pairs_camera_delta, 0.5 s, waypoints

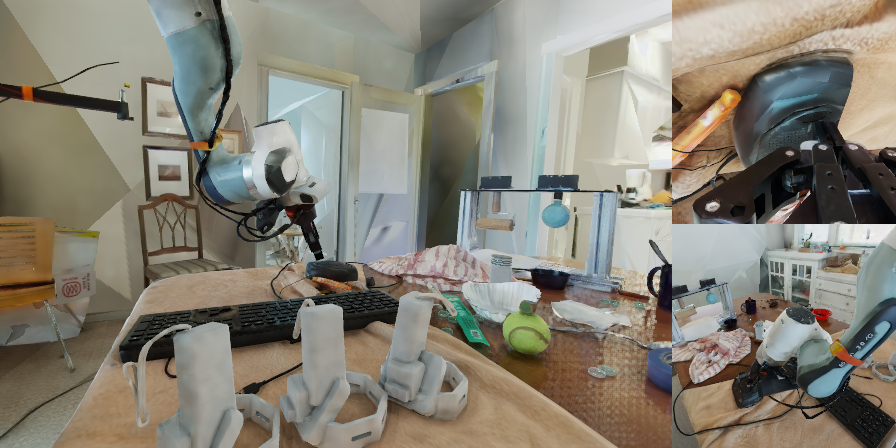R -45 78 844, 26 83 48, -21 -44 87, 0. Camera 233, 3 -100 -9

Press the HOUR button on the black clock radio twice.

position x=-1 y=+17 z=-6 rotation rx=+0.1 ry=+1.4 rz=+0.5
